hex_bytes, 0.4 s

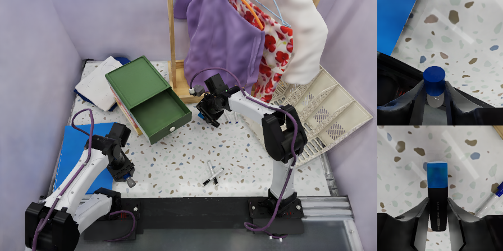R 93 917 533, -36 89 27, 62 2 78, 26. L -228 892 267, -7 99 8, 79 1 62, 26. Camera 973, 1 88 48, 100 -1 0

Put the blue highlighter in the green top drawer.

8048007FD7FE805804FFF800800800800800800FFB
